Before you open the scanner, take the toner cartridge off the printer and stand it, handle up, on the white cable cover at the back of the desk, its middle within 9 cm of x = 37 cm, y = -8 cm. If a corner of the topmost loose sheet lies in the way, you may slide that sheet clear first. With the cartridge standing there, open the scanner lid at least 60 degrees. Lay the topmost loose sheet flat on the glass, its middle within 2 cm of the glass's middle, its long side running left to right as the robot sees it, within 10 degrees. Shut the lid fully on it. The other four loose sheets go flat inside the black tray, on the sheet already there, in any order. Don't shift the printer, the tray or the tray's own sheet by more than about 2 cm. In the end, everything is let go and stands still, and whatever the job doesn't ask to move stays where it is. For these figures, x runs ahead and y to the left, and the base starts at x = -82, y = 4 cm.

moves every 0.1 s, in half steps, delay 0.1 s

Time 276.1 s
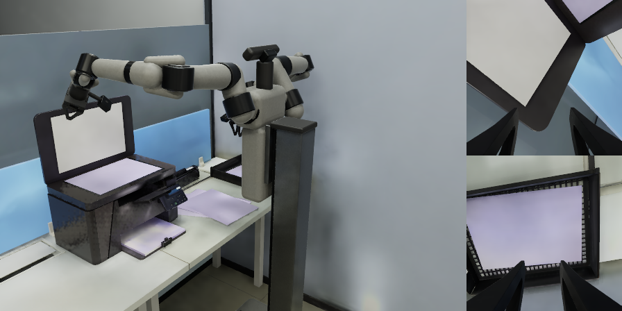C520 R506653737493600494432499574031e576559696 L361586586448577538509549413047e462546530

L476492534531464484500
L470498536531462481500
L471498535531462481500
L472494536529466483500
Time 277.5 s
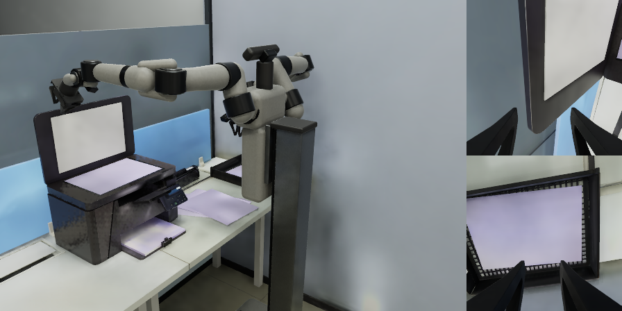C520 R506653737493600494432499574031e576559696 L349584595444573540559569458048e457549534

L502496506
L501496504
L502496506
L501498504
hold
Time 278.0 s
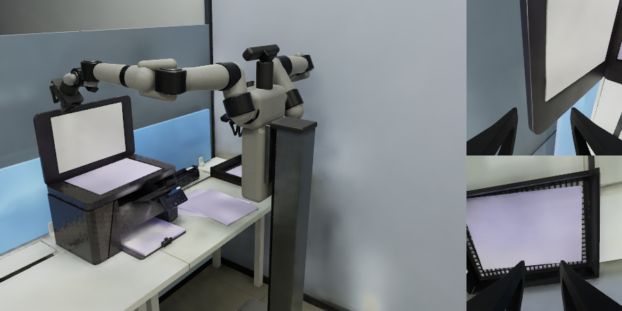C520 R506653737493600494432499574031e576559696 L349583596444573540559569458048e457549534

hold
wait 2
L494506502
L488514507
L478526514
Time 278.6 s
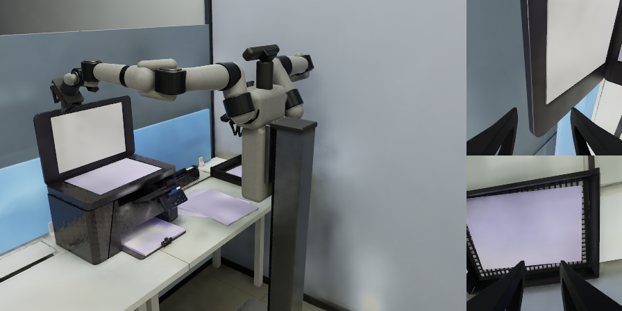C520 R506653737493600494432499574031e576559696 L349584597445573541559569457048e456550535

L468536514
L467544516
L471542517
L488526504
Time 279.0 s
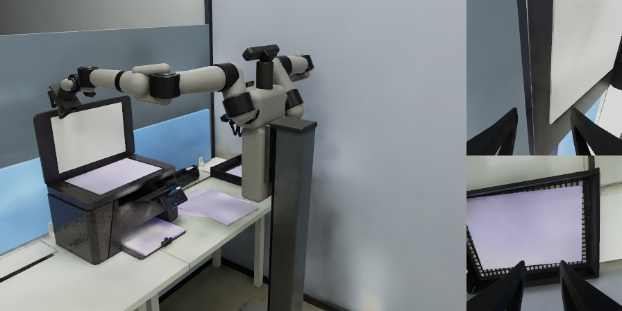C520 R506653737493600494432499574031e576559696 L344590601444572541559569457048e452553538

L504516492
L527506472501500502496
L544506462502500503500
L559514445501498504494
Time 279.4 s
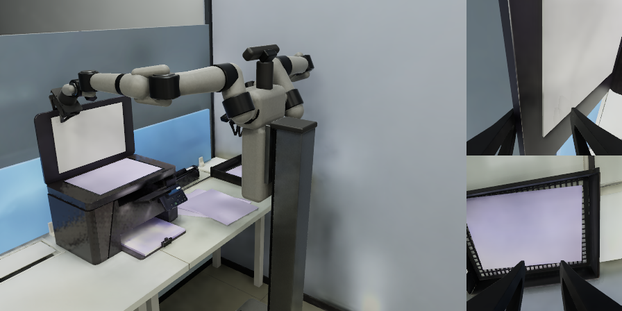C520 R506653738493600494432499574031e576559696 L346592600444571542557570458047e453553537

L568522440
L573532437501498502492
L571538435501498502494
L570550436501498502491
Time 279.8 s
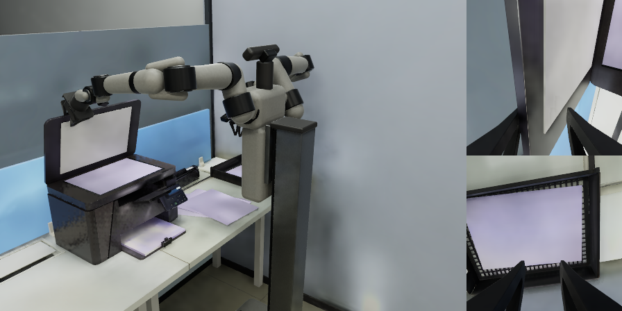C520 R506653738493600494432499574031e576559696 L359595590441568544555574460039e465547528

L569550442501500502494
L564548449502500503491
L561552451502500506494
L556560455502500506494
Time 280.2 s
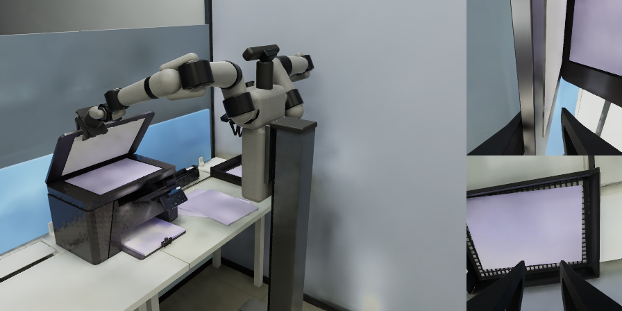C520 R506653738493600494432499574031e576559696 L372606580439566544553575462029e476544524

L554570459502500503500
L546570465
L541570471501502502500
L534566479
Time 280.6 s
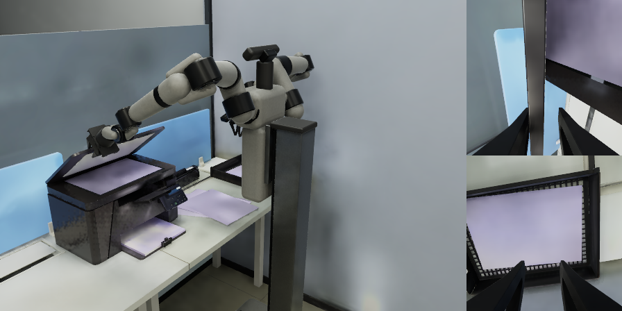C520 R506653738493600494432499574031e576559696 L381619573437563545551578464026e480543522

L533568480503502500500
L523560485500500500504
L519558485
L515552486499500498508
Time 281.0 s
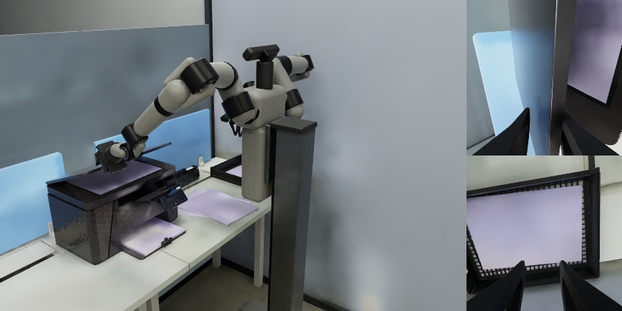C520 R506653737493600494432499574031e576559696 L387631570437562547550579464026e477545523

L511550484499500498507
L511544484496500498508
L511538484496500498506
L509532486496500498506
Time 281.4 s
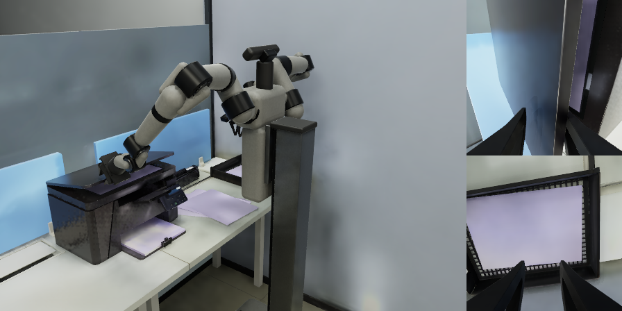C520 R506653737493600494432499574031e576559696 L389640569438563547551578464033e473548524

L508530484
L509526486
L509522486
L514514482
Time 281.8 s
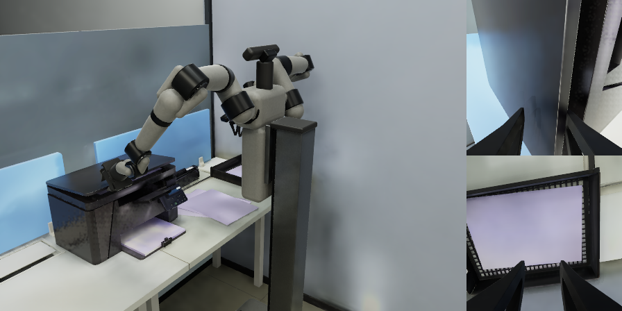C520 R506653737493600494432499574031e576559696 L391645567438564546552577463036e471549524

L516508478
L517502479
L515498481
L511498489
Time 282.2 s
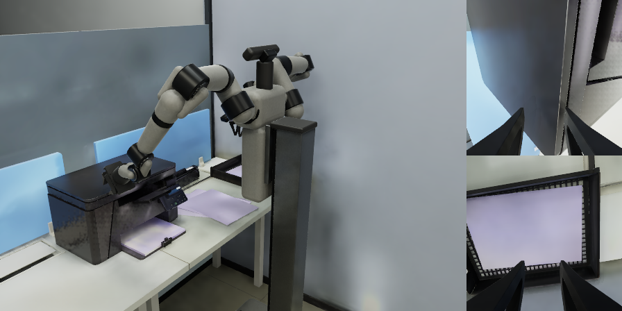C520 R506653737493600494432499574031e576559696 L393646564438564545552577463036e472549524

L508500497
L504500499
L504500499
L504500499
L504500499
L504500499
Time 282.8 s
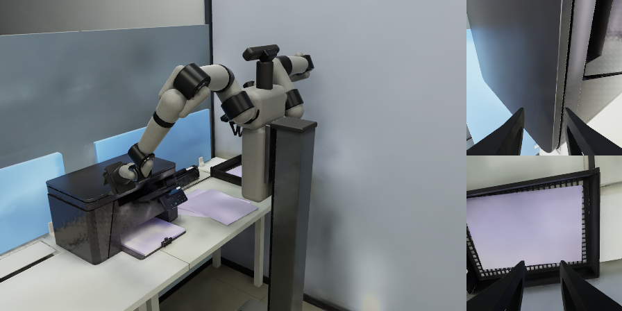C520 R506653737493600494432499574031e576559696 L394646563437564545552577463036e473549524

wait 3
R496500488498496501500 L506488498
R490504477495494504500 L511478494
R475510451490490507511 L517460487
R468518432487488510511 L521446481
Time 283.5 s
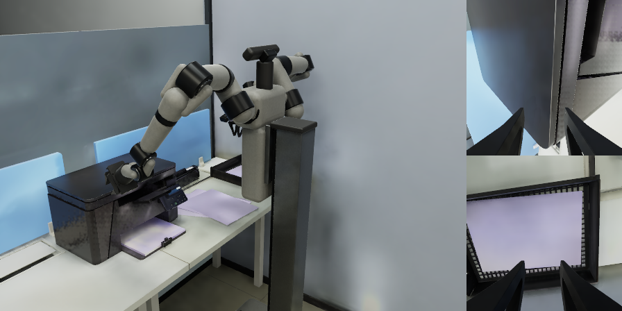C520 R504653735491599493431499572033e576560696 L396644563438564545552577463036e475547524

R463526412483484511516 L515450483
R462528408482484509511 L509464486
R458526409483484511515 L505482496
R455526406481482512510 L501492502e516504491
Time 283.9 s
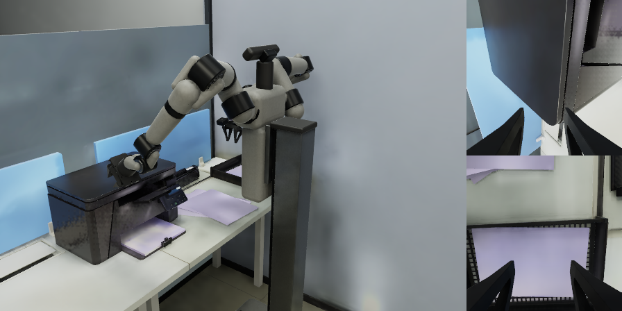C520 R497657720486597482424501565052e575562697 L399637560438564545552577463036e483543522

R460528405481484512515 Le513508490
R460528405481484512511 L492492499
R457526402481482512516 L486486501
R457526404483484511511 L490494497
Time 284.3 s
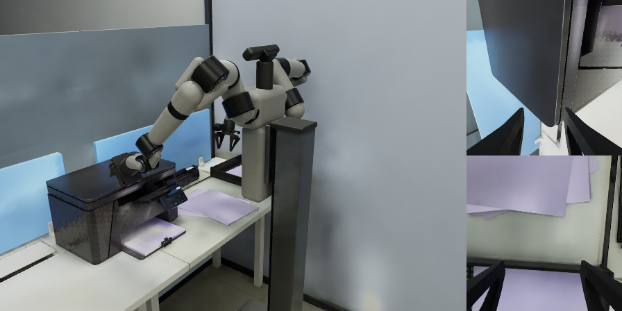C520 R489661703481594470417501556070e572566699 L400637560438564546552577463036e485543521

R459524408483484511514 L496498495
R462524411483484511509
R473518432486488508508
R481512452492492506500
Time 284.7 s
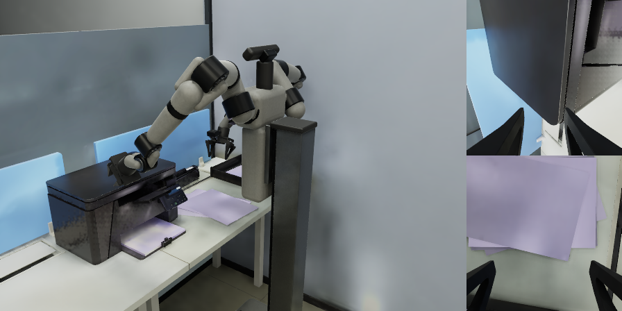C520 R481665687479588458412501547086e568573701 L399636560438564545552577463036e485543521

R490504477498496504500
R496502488
R501502494
R501502494
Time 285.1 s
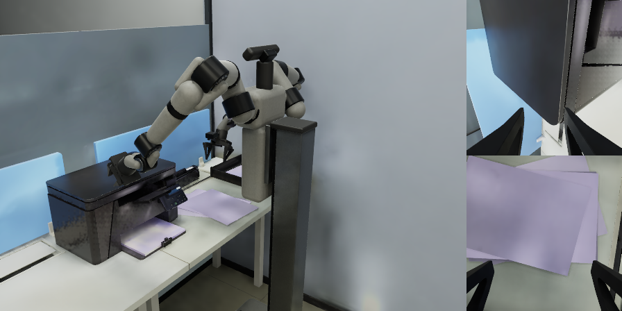C520 R479666683478587456411500545088e567575702 L399636560438564545552577462036e485544521

R501502494
R502502496
hold
hold
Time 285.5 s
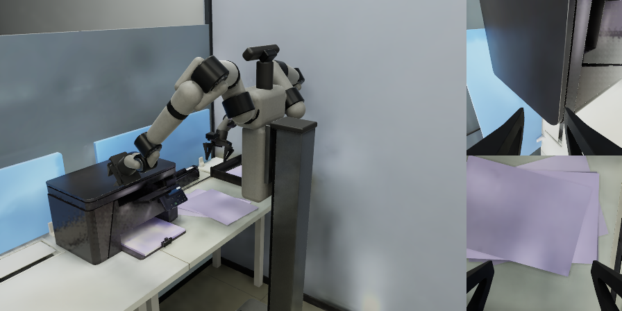C520 R480667683478587456411500545088e567575702 L399636560438564545552577462036e485544521

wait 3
R504514505505502496500
R509528511510506493500
R520560523521514484500
R528580529530518480500
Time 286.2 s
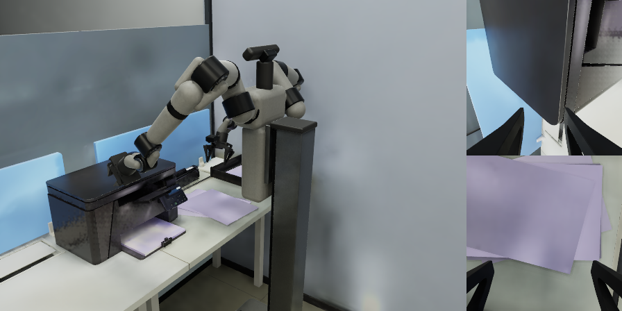C520 R481671684480590461412501547088e566577702 L399636560438564545552577462036e485544521

R529588528530520477500
R528588529530520477500
R528588537531520478500
R528588529531518478500
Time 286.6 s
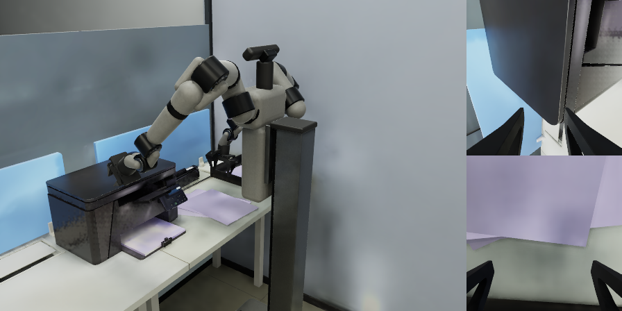C520 R487688690491598484419502559088e561585703 L399636560438564545552577462036e485544521

R522578519522514483500
R513570510514510489500
R506556508508506494500
R504546505
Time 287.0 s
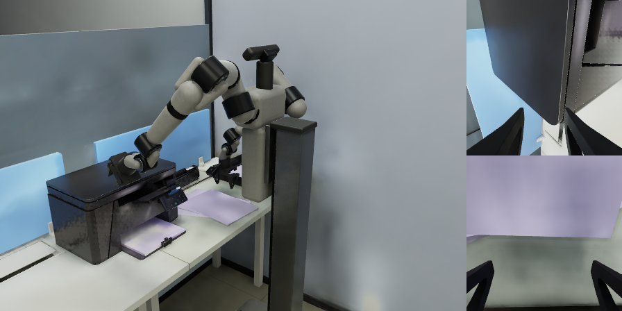C520 R491704694500600499424501565088e554597701 L399636560438564545552577462036e485544521

R498530504
R496518508
R494508509
R496504508
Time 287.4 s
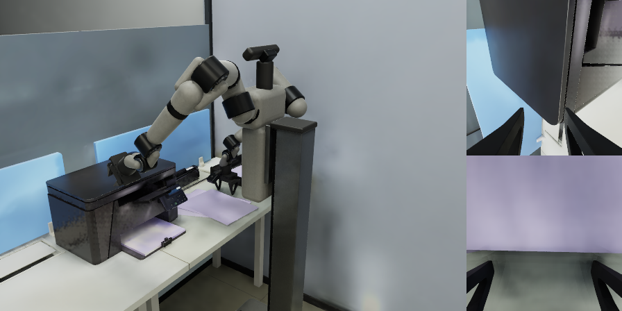C520 R492710693502600499425502566088e553601700 L399636560438564545552577462036e485544521

R496500508
R496498508
R494496509
R494496509
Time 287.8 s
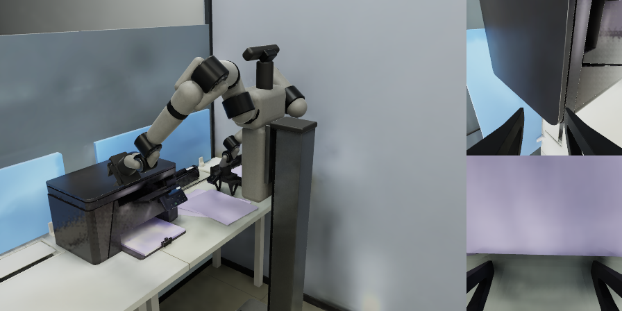C520 R491711693501600499425502566088e552602700 L399636560438564545552577462036e485544521

R496496505
R500498503
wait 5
R500500500
hold
hold
